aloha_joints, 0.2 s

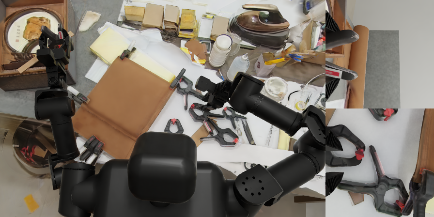R joints -73 -60 80 -120 -43 63 37, 422 -183 47, 10 33 -94, 96 -28 0, 36. L joints -13 19 18 -114 19 34 3, 616 448 277, 98 20 4, 20 -98 1, 66. Camera -37 5 1167, 36 0 -93, 4 -100 1
[-0.223, 0.329, 0.308, -1.991, 0.334, 0.600, 0.047, 0.70, -1.280, -1.049, 1.401, -2.088, -0.746, 1.097, 0.643, 0.38]

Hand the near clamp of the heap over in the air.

[-0.218, 0.359, 0.273, -1.932, 0.366, 0.541, 0.073, 0.60, -1.234, -1.001, 1.418, -2.037, -0.732, 1.069, 0.601, 0.38]
